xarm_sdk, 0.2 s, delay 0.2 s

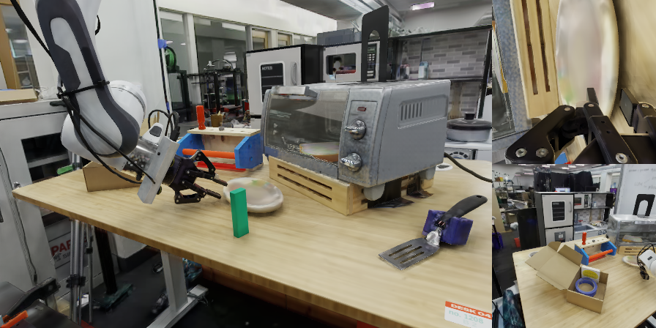R 530 -19 32, 63 -57 -54, -40 36 -84, 26. Camera -25 -445 296, 81 51 -29, 51 -86 -7
arm.set_servo_cartesian([529.7, -18.6, 31.7, -122.4, 0.1, -132.1])
arm.set_gripper_position(265)

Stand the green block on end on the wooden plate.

arm.set_servo_cartesian([499.2, 5.5, 88.9, -123.0, 1.0, -133.5])
arm.set_gripper_position(270)
